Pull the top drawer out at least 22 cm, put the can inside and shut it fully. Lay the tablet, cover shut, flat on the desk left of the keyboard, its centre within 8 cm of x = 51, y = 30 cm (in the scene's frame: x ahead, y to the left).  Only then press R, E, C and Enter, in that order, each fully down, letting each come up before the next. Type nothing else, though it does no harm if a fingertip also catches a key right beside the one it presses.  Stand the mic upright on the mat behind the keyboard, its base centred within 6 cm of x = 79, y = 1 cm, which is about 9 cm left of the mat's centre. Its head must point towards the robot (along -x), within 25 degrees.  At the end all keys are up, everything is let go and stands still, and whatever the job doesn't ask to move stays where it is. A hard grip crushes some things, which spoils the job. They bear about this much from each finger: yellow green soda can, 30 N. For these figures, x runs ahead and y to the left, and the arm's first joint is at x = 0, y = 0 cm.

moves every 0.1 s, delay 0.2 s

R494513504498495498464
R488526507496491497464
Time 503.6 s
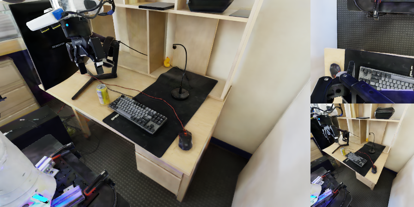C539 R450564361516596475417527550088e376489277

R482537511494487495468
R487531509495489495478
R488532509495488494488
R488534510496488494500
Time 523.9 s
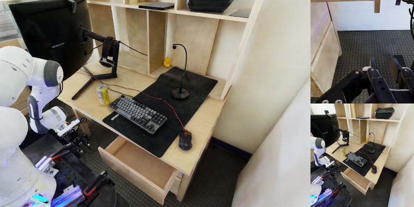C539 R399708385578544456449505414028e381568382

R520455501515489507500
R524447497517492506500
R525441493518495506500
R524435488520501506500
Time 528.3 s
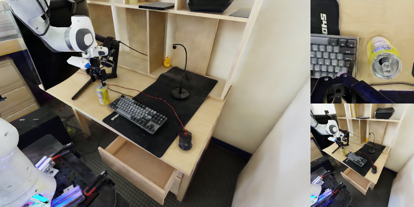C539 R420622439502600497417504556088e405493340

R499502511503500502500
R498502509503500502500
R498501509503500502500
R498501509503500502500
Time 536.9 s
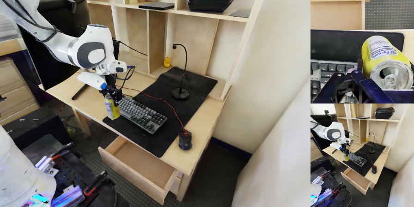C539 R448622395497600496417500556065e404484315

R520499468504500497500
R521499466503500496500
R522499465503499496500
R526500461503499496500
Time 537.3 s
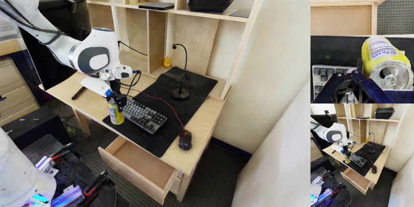C539 R454622386497600497418499557065e404484312

R522500468503499496500
R523500467503499496500
R524501466503498496500
R528502462502498496500
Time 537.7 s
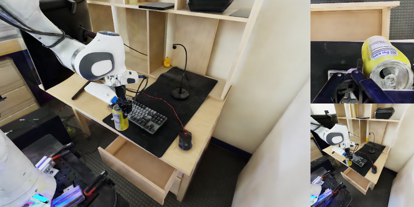C539 R461623377496600498418498558065e404483308

R522501469502499496500
R523502469502499496500
R525503469502499496500
R529504465502499495500
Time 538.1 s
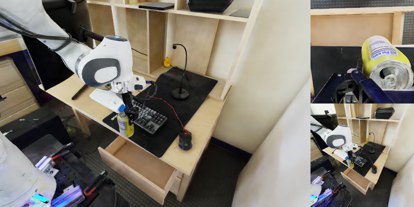C539 R470624366496600498418498558065e405483306

R524504472502499495500
R526506471502499496500
R528508471501498496500
R533510468501498496500
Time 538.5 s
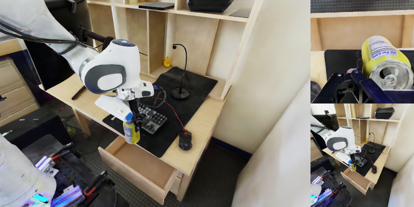C539 R477624358497600499418498558065e406483305

R528508475500499496500
R531508475500499497500
R534509475500499497500
R539510471501499497500
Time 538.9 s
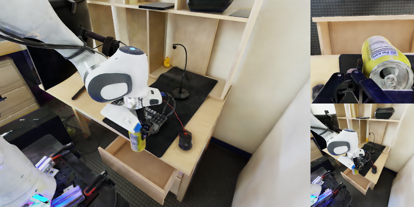C539 R484626349497600500418498557065e408484305

R533509478501500497500
R530519480500500497500
R528528482500500496500
R525530485500500497500
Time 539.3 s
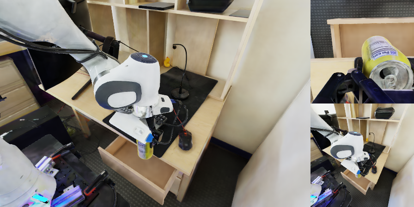C539 R493627341497600500418497557065e413485307

R520538488499500497500
R515544492499500497500
R512538496499500496500
R509541497499499496500
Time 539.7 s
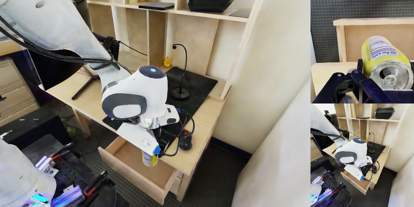C539 R497636338497600501418497557065e420487314

R509543498499499496500
R509536498499500497500
R509539497499500497500
R510542497499500496500
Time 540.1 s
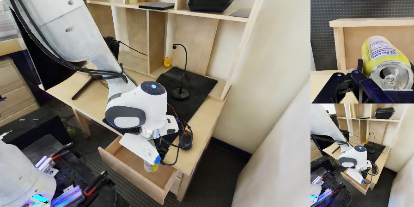C539 R497648338497600501418497557065e429492322

R510535497499500496500
R509537496499500496500
R509535496499500496500e532524505
R509534497499500496500
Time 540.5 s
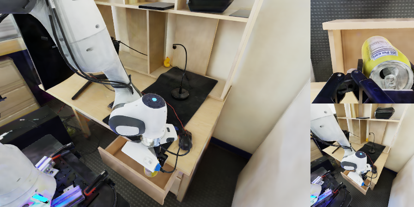C539 R497659338496600501418497557065e437499327

R509525496499500496500
R509521496499500496500
R509517497499500496500
R508515498500500496500
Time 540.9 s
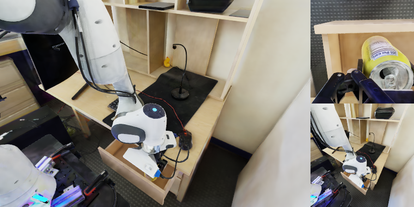C539 R497667338496600500418497557065e444505329

R508513497500500496500
R508511497500500496500
R508510496499500496500
R507509496499500495500
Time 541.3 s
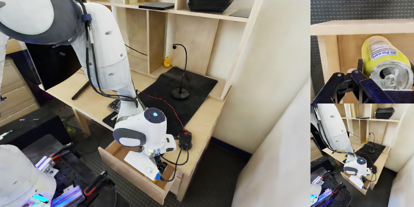C539 R498673338496600501418496557065e449509329

R507509497499499495500
R506508497499499496500
R507505496499500496500
R507502496499500496500
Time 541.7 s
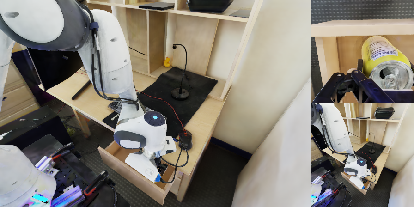C539 R498676338496600501418497557065e451511329

R507500496499500496500
R506500496499500496500
R506500496499500496500
R506500496499500496500
R504500496499500497500
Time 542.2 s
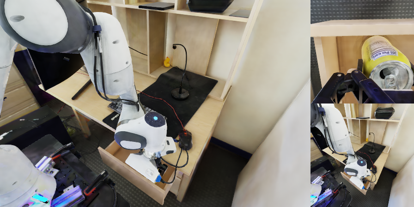C539 R498677338497600500418497557065e452512330

R502499497
R500499498
R499499498
R498499498
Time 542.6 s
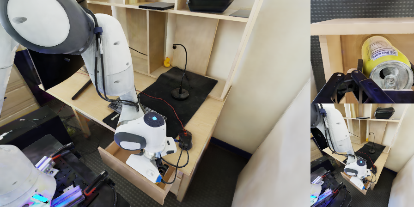C539 R500677337499600500418499557065e452512330

R498499499
R498499499
R498499499
R498499499
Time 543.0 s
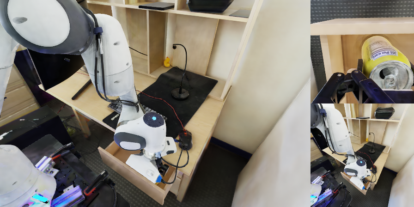C539 R500677337500600500418500557065e452512330

R498499499
R498499499
R498499499500500500523
R498499499500500500523
R499499500500500500521
R502498501501500499511
R503498502
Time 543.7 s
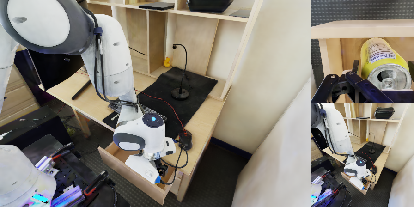C539 R499677336499600499418500557082e452512330

R503498502
R502498502
R501498503
R501499502
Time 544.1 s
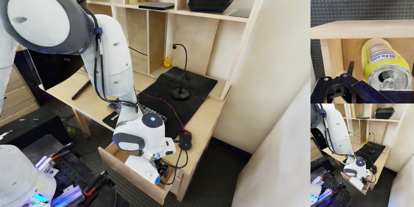C539 R499677336500600499417500556088e452512330

R501499502
hold
hold
R500482500
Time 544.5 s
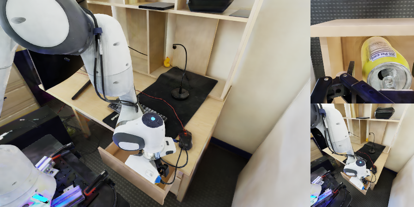C539 R500677337500600500418500557088e452512329

R499465500
R497449496500500502500
R493439493501500504500
R488448480504501507500
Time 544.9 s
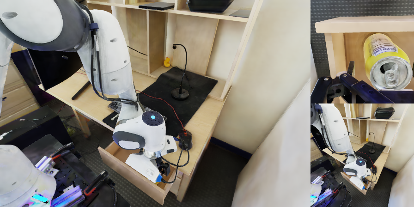C539 R501673337502600501418501557088e450509328

R483462468507502510500
R481476457509503512500
R483489450511503513500
R485497452513504513500
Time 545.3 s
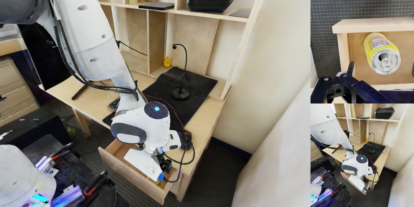C539 R501660334498600505418496558088e441500323

R486501458514503513500
R490513466516503511460
R495523472518503510460
R499529479517503509460
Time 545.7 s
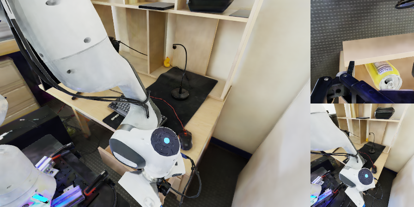C539 R496657315486597518423478560087e442497310

R501540483517503508460
R503548486517503508460
R503550489517503507460
R504554493519504506460
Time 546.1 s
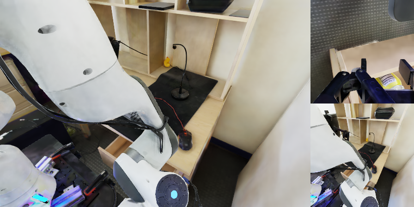C539 R494662307481593532426465558055e447501302

R504557498520504505465
R505552501519504504474
R505553506519504502484e531562458
R506553511520505501494
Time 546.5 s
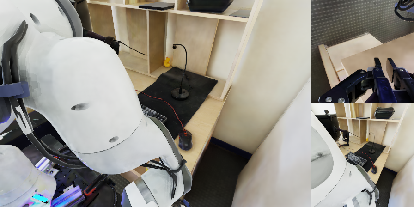C539 R493676304479584550431451553011e459515291

R505547513519505501500
R507546518521506500500
R510546524522507499500
R509535521517505499500
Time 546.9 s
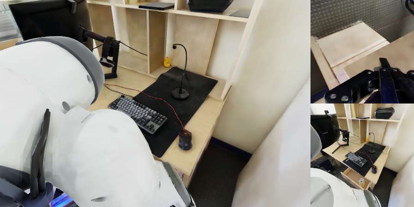C539 R494688306482574565433442547000e465529280

R510526524515504499500
R511515527513504499500
R513507531513504499500
R512503532512504499500
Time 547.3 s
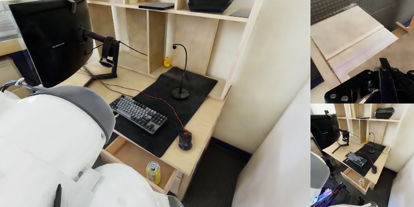C539 R496696311488563576434437541000e468541272

R512502532512504498500
R514501536513505498500
R520500543513505497500
R525500547514504497500
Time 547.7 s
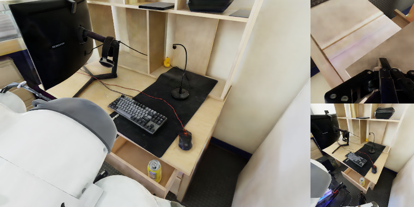C539 R501696320494556583433436538000e468546270

R521500540511503497500
R523501540511503497500
R525502540511503496500
R522503534510503497500
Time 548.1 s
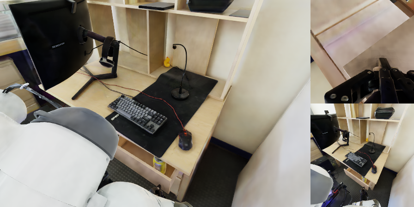C539 R507695330500549587432436536000e469550269

R525504536511504497500
R527504539511504496500
R524504534510504497500
R526504537510503496500
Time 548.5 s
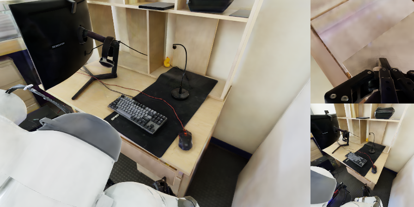C539 R513694338505543590430437534000e470554270

R527505539510503496500
R523506534509503496500
R525506537509502496500
R526507540508502496500
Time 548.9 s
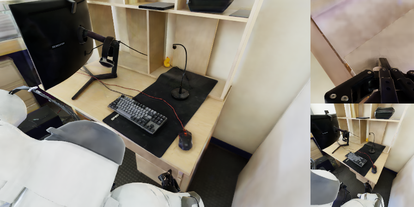C539 R522693348511536593428439532000e471560271

R522508536507501497500
R521509537506501497500
R520510536505501498500
R514510530504500499500
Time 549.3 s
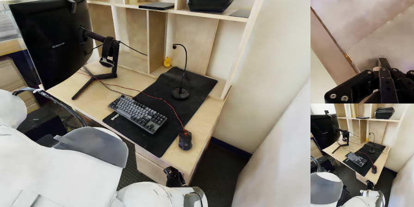C539 R530691357516529594425441531000e471565272

R512511528503500499500
R510512526
R508512523e506517524
R507513522502500500500e506516524
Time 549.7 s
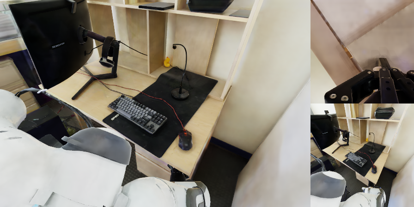C539 R535690363518526595424442530000e472569275

R505513521
R501513518
R499513515
R499513514
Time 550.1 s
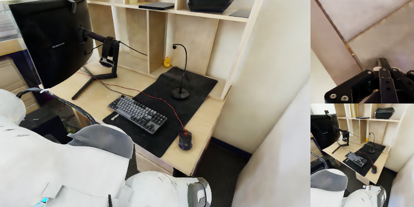C539 R539690367520524595424443531000e473571278

R498513513502498501500
R498513514
R498513515502499501500
R498513515
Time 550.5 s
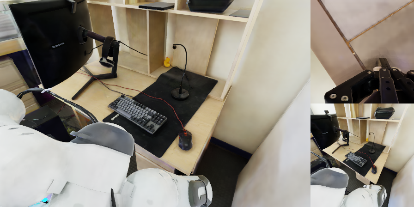C539 R540690369520524595423444531000e474571280

R496513514e504512519
R496512513e504511518
R495512513
R495512513501497501500
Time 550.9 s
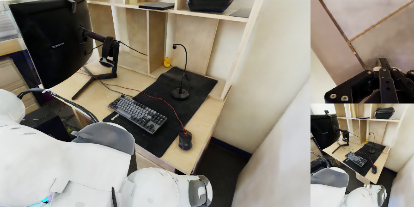C539 R541690370521524595423444531000e474572281

R495512513501497501500
R495512513501497501500
R495512513501497501500
R495512513501497501500
R495512513501497502500
R495512513501497502500
R495512513501497502500
R495512513501497502500
R495512513501497502500
R486512502499496502500
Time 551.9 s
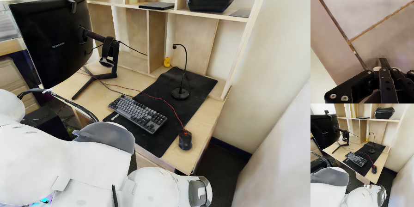C539 R541690370522523595423444531000e474572281

R477513490498494501500
R467513478496492501500
R466512478496492502500
R459508474496490502500
R454505471496489502500
R449504466495488503500
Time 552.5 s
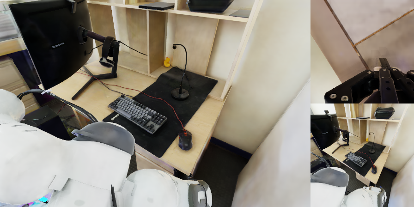C539 R539693364521526594422446532000e474570280

R454503473496489503500
R453499472496489503500
R451497471495488502500
R448495468493486502500
